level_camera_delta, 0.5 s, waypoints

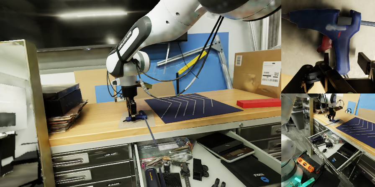R -64 274 650, 1 100 -2, 27 -2 -96, 51. Camera 298, -2 23 97, 100 7 0

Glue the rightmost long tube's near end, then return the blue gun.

R496506503502500501460
